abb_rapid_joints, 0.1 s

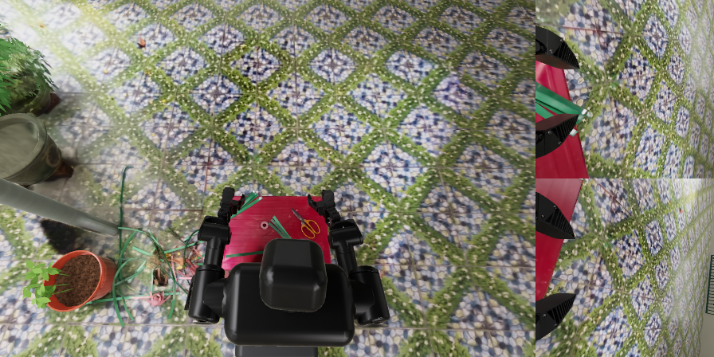R joints 10 -12 6 -124 -4 53 10, 474 -191 204, 79 22 -58, 29 -96 3, 70. L joints 8 13 -2 -124 6 61 -8, 472 225 182, 74 -15 -66, -22 -98 -2, 60. Camera 28 57 1399, 41 0 -91, 1 -100 0
T_ROB_R: MoveAbsJ [9.9,-12.2,5.6,-124.3,-3.6,53.3,10.5], vmax, fine, tool0;
T_ROB_R: g_MoveTo 69.9;
T_ROB_L: MoveAbsJ [8.0,13.4,-1.8,-123.8,6.0,60.8,-7.6], vmax, fine, tool0;
T_ROB_L: g_MoveTo 59.6;

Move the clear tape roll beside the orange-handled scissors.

T_ROB_R: MoveAbsJ [8.2,-18.6,11.3,-123.0,-7.3,53.5,9.0], vmax, fine, tool0;
T_ROB_R: g_MoveTo 68.0;
T_ROB_L: MoveAbsJ [4.1,20.2,-4.5,-123.0,10.6,66.9,-7.7], vmax, fine, tool0;
T_ROB_L: g_MoveTo 26.3;
